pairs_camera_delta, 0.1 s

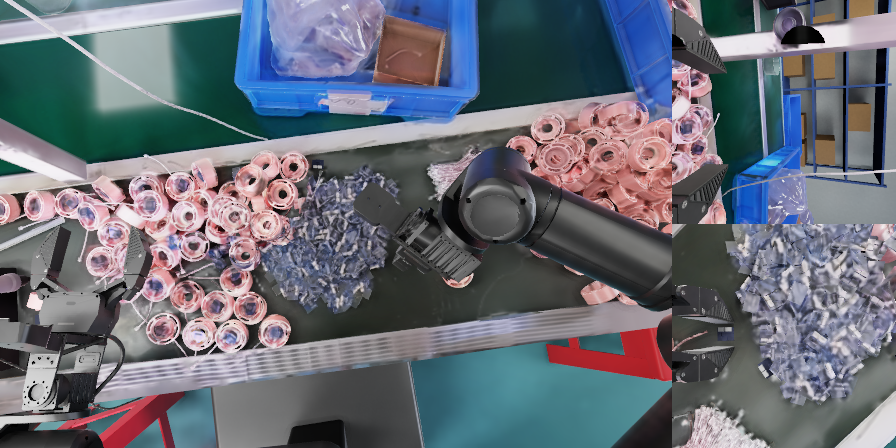R 139 46 752, 0 13 99, 60 -79 10, 31. L -363 -8 617, 0 -93 36, 100 -1 -2, 108. Camera 764, 0 -13 -99

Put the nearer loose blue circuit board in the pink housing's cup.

R: position x=+0 y=+0 z=+0 grip=-10
